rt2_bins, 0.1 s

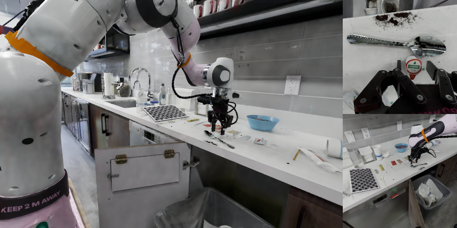R 707 32 30, 0 0 -100, 12 99 0, 56. Camera 12 -422 280, 63 74 -21, 76 -64 3

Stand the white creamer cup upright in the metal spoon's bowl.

0 128 128 128 128 128 128 182
